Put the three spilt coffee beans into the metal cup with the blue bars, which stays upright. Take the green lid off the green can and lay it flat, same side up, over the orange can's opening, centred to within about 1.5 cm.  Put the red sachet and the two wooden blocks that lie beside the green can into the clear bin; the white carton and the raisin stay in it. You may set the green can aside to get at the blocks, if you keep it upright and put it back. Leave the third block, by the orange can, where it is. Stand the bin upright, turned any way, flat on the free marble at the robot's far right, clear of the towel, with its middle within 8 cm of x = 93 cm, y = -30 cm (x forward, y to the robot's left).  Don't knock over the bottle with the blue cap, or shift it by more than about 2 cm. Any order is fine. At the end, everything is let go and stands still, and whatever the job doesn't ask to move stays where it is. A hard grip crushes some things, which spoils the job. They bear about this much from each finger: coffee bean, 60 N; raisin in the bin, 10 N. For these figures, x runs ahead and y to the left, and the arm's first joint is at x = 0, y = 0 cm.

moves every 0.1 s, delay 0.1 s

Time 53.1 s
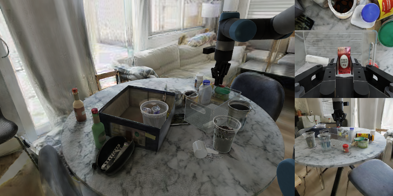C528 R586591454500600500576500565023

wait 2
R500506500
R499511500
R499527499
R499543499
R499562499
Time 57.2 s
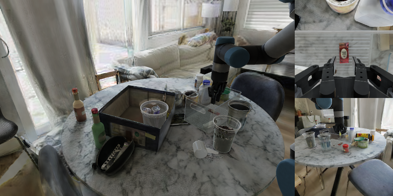C528 R586611454500600499576500565033

R489437501506521500493
R482449501510535499493
R474465502514551499493
R468478503517562498490
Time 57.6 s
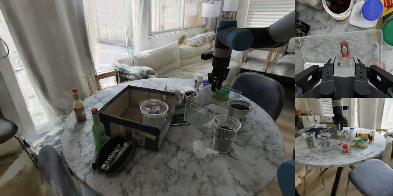C528 R583596455501600505587497549027

R465489503519569498500
R463496503520572498500
R462500503521574499500
R461502502522574499500
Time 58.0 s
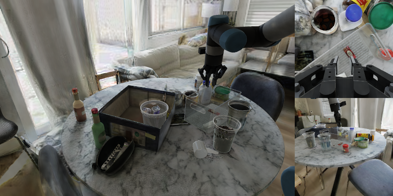C528 R575593456510598517599491494023

R464504502520570499500
R467505501519565499500
R473505501515552499500
R479504501512540499500
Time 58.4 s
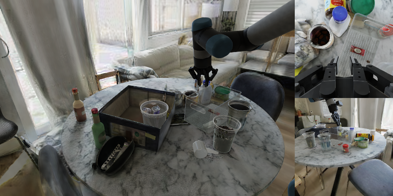C528 R566593456522595524580496440023

R487504501507525499500
R492503500504515499500
R496503500502508500500
R498503500501504500500
